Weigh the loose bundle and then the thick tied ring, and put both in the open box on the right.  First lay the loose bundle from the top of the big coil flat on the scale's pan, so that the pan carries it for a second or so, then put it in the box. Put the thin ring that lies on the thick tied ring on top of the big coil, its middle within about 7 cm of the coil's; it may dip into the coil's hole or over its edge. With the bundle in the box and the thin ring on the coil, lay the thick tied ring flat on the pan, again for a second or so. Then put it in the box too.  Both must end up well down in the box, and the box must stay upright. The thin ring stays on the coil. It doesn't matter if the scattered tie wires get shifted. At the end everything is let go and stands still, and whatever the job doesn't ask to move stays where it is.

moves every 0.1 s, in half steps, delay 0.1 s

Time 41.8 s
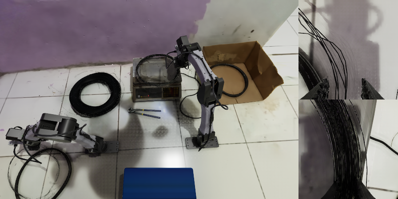C562 R551705421494594534598500518015 L330738299451587498494499600036

R500496498 L498516494
R500496498 L496506496
R500496498 L496500496
R500496498 L496498498
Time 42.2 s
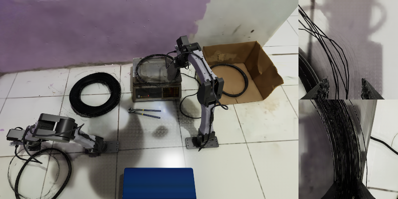C562 R551705421494594534598500518015 L330740299453588497492499600036

R502496500
hold
hold
hold
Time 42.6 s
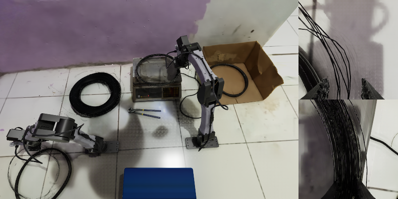C562 R551705421494594534598500518015 L330740298453588496491499600036

hold
hold
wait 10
L502508500500502500493
L502514500500502500493
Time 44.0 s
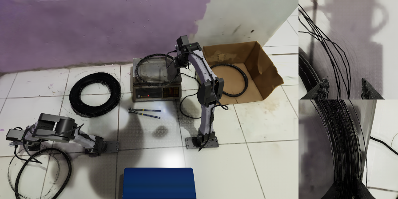C562 R551705421494594534598500518015 L330740298453588496491499600035

L502512500500500500466
L502510500500500500470
L502508500500500500489
L504508500500502500495
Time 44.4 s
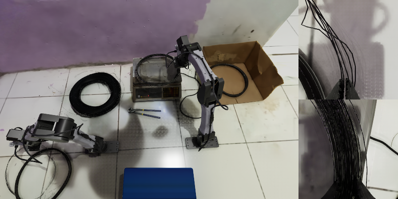C562 R551705421494594534598500518015 L330740298453588496491499600005

L504506500500502500495
L504506500500502500495
L504506500
L506506500
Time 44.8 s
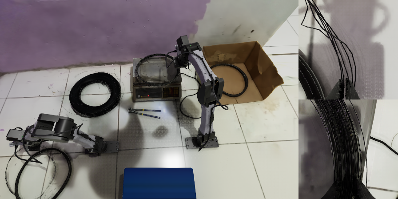C562 R551705421494594534598500518015 L329740298452588496491499600005

L506506500
L506506500
L504504500
hold
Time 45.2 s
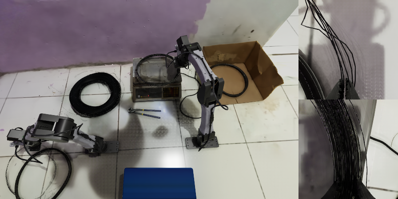C562 R551705421494594534598500518015 L330741298453588496491499600005

hold
hold
R498486498502502502490 L502478500500504500495
R498472496506502504490 L502454500500506500495
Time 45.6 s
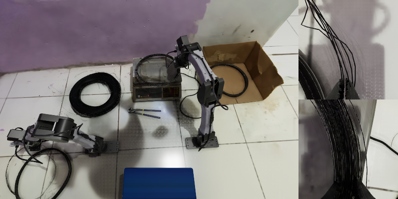C562 R551705421494594534598500518015 L330741298453588496492500600005

R498452492508504508490 L504432502500510500495
R499436490509506511490 L504408506502512502495
R495420488513508515490 L503388516502516506495
R495412488513510515490 L513386525504518504495
